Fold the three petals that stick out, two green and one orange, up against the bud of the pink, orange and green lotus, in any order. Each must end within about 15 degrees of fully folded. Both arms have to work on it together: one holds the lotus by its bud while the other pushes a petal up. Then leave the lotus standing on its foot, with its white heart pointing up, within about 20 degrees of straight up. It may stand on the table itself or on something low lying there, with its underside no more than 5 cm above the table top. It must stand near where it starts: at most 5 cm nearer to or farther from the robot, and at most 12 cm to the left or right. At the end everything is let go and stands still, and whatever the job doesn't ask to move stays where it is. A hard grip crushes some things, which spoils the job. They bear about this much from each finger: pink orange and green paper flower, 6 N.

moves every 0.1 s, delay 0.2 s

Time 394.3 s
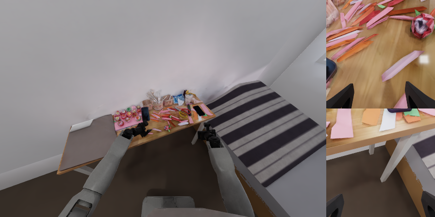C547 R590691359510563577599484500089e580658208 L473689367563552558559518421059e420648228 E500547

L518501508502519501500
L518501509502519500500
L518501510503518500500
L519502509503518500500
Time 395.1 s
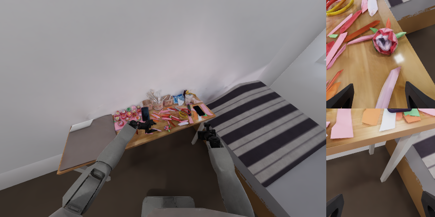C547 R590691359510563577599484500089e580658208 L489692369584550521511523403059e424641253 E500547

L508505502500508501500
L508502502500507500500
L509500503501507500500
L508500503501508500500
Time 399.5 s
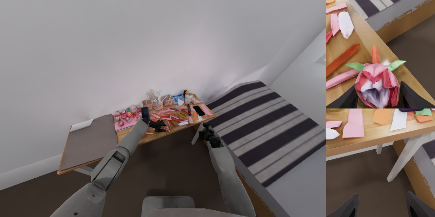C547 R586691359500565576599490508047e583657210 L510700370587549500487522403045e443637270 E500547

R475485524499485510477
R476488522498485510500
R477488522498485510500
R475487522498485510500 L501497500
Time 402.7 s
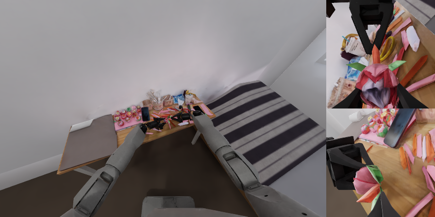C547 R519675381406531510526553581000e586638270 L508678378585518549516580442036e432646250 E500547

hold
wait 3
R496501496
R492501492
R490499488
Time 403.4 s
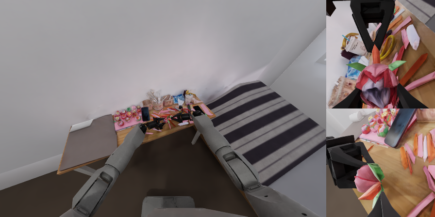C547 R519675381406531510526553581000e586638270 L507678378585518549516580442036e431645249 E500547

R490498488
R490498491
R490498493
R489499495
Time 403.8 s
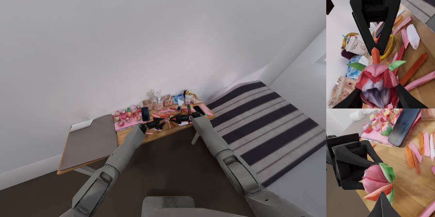C547 R515675377406532510526553581000e586640266 L507678379585518549516580442036e431645249 E500547

R487500496
R488502498
R490502500
R492501501
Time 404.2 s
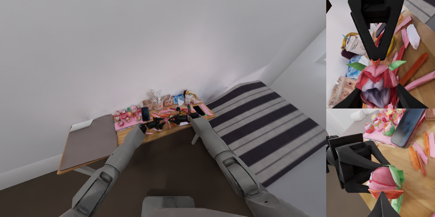C547 R513674376406531510526553581000e585641265 L507678379585518549516580442036e431645249 E500547

R493501501
R502497498
R509494496
R519499503
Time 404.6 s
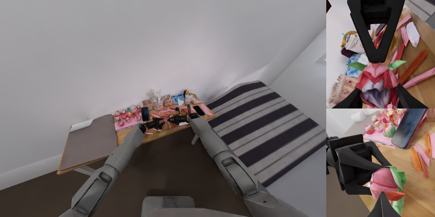C547 R511675376405531511526554580000e584642265 L506679379585519550516580442036e431645249 E500547

R527509511
R524522513
R516523510
R508518508
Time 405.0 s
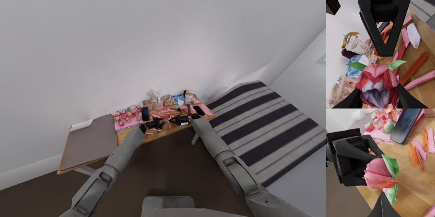C547 R517678376405531510526555579000e585641266 L507678379585519549516580442036e431645249 E500547

R504515505
R498508502
R493505499
R491505498
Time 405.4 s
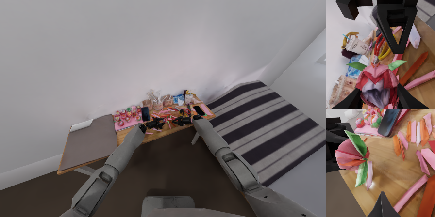C547 R522685379406531512528555579000e585639269 L507678379585519549516580442036e431645249 E500547

R491505498
R492505498
R494502497
R494500495
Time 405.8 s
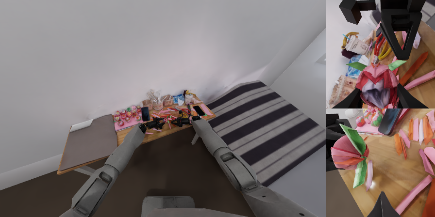C547 R520687379405531511527555579000e583639270 L507678379585519549516580442036e431645249 E500547

R493498495
R494499495
R497502496
R499502497
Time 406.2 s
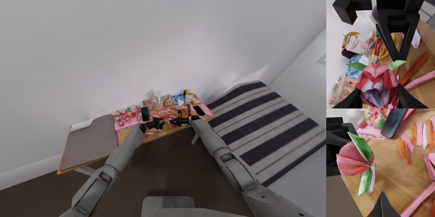C547 R517685378405530511526553581000e583639269 L507678379585519549516580442036e431645249 E500547

hold
hold
hold
hold
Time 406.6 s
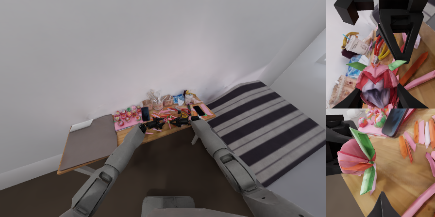C547 R517686377405530511526553580000e583640268 L507678379585519549516580442036e431645249 E500547

R491500493
R482499486
R482498485
R487499489
R490494496
R492490500
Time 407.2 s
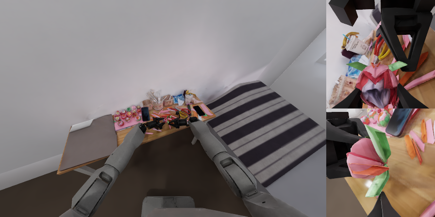C547 R512685374406531511527553580000e582642264 L507678379585519549516580442036e431645249 E500547

R492489502
R493488503
R494490504
R495491504
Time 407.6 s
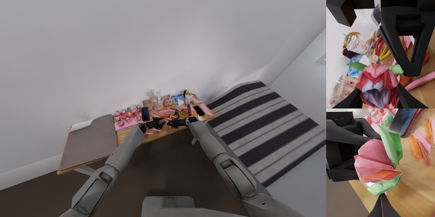C547 R510684373406532510527554580000e582643263 L507678379585518550517580443036e431645250 E500547

R499501497
R503508491
R516506499
R527501510
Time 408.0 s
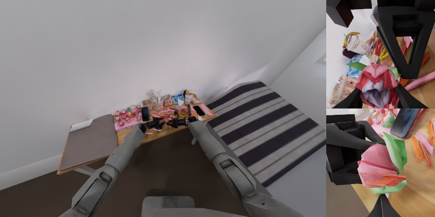C547 R509683373406532510527554580000e582643263 L507678379585518550517580443036e431645250 E500547

R528499513
R520484529
R510469542
R495462545
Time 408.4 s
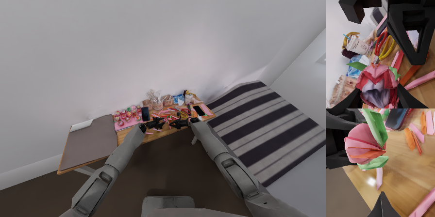C547 R517687373406532509527555579000e584641265 L507678379585518550516580443036e431645250 E500547

R481459538
R479474519
R484489503
R492501494
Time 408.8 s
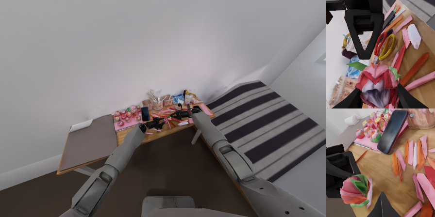C547 R516672390406531512527553580000e581633277 L507678379585518550516580443036e431645250 E500547

R494504492
R496501496
R497498498
hold
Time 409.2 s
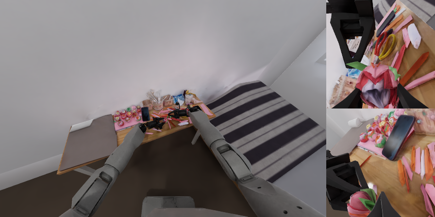C547 R512671388405530511526554580000e579633278 L507678379585518550516580443036e431645250 E500547

hold
hold
hold
R493499494
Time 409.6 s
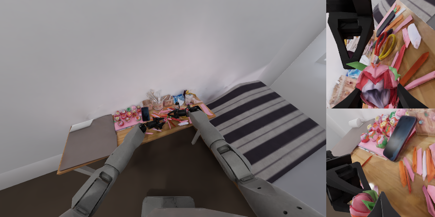C547 R512670388405530510526553581000e579634277 L507678379585518550516580443036e431645250 E500547

R486497489
R486498486
R490501487
R494504489
R497507489
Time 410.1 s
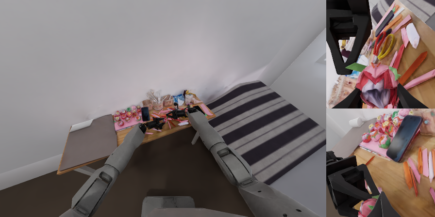C547 R508669385406531511526553581000e579636274 L507679379585519549515580442036e431645249 E500547

R499509490
R500511490
R501509493
R501509493 L499498502
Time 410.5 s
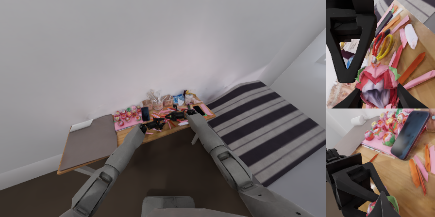C547 R506671381405530511526553581000e579639271 L507679378585519549515580442036e431645249 E500547

R500498500 L499497502
R498487508 L500497502
R505481506 L500497502
R512481501 L500498502
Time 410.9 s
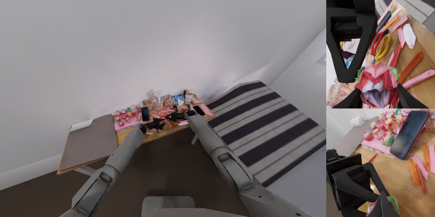C547 R506671381405530512527553580000e580639270 L507680378585520548515580442036e431645249 E500547

R511486500
R508497500 L501504497
R503500501 L501505497
L501504498
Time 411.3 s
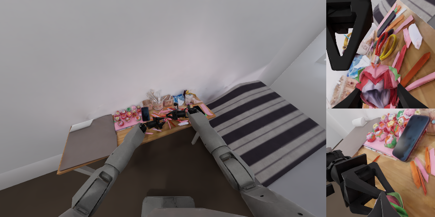C547 R508666381406531510526553581000e581639270 L507678379585518550516580443036e431645250 E500547

L500503499
L500502499
hold
R513496498 L500502499496498502500
R525492496 L500502498492496503500
R537490494 L501500497490494503500
R542494492 L501502496490494504500
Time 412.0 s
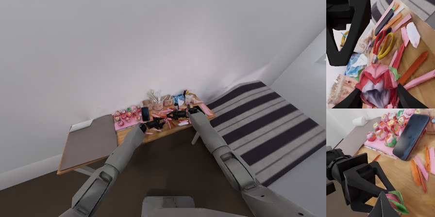C547 R510665381405531510526553581000e583639270 L507678379584522550515579440036e431645250 E500547

R541496489 L500505495490495504500
R538498486 L500505495490495504500
R536498484 L499504497490494504500
R536499484 L499504497490494504500
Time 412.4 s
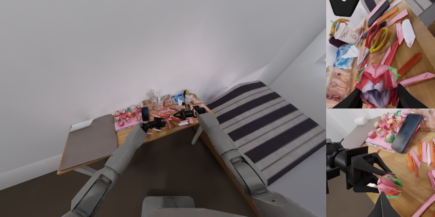C547 R525662378405531510526553581000e593639265 L509679378578534552516570430036e431646247 E500547

R536501482 L500506496488493504500
R536501481 L500506496487493504500
R528502483 L501504497490495503500
R520503487 L502505497490494503500
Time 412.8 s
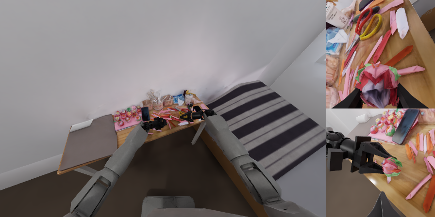C547 R538661372405531510526553581000e602640259 L507682377571548553519559421036e431647246 E500547

R514502490 L501507497486492505500
R507500494 L502507497485492506500
R503500497 L503506499485492506500
L503504501485492506500
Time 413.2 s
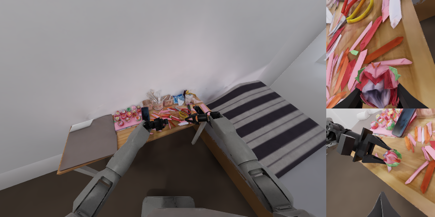C547 R546662367406531510527553580000e608641254 L507686374562562549524544414036e433647247 E500547

L503504502486492505500
L502505502486492506500
L500509501484492506500
L501508501484492506500
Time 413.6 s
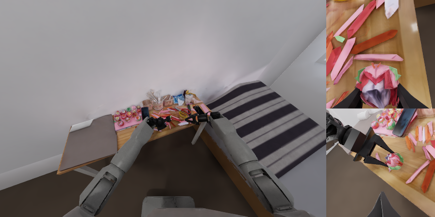C547 R546662367406531510526553580000e608641254 L508689373551576540532527409036e437646252 E500547

L500506503485491506500
L500506503486491507500
L501507502485492506500
L501505502488494505500
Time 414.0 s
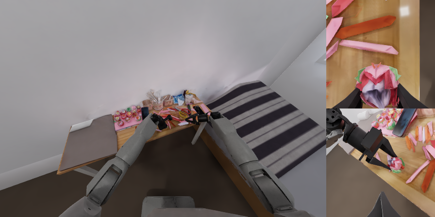C547 R546661367406531510526553580000e608641253 L507693372540588526541508409036e441644259 E500547

L500503504491495504500
Re505498501 L499505503495497502500e514499506
Re505497501 L500507502e514503499
R502500501 L503506501
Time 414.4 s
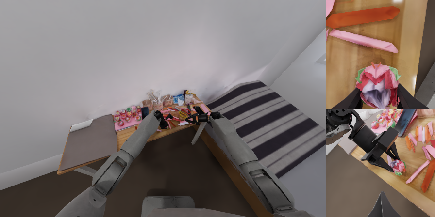C547 R546661367405531510526554580000e609641253 L507696373532594515548497412036e445641266 E500547

R499501501 L503510496
R498501501 L500511496
R498501500 L500508498
L500506500e510504495
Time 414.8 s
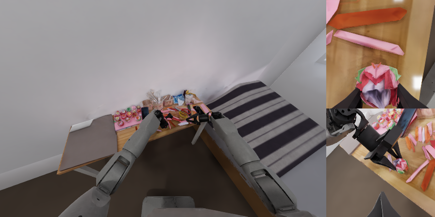C547 R548661367405530511526554580000e610640253 L507697374532594514549497413036e449641266 E500547

L500503500e509504496
L503503498
L504503497
L500502499
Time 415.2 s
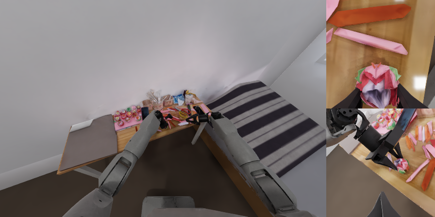C547 R547661366405531510526554580000e610640253 L507698375531594515549497413036e451642265 E500547

hold
hold
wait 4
L500500500500500500524
L500500500500500500524
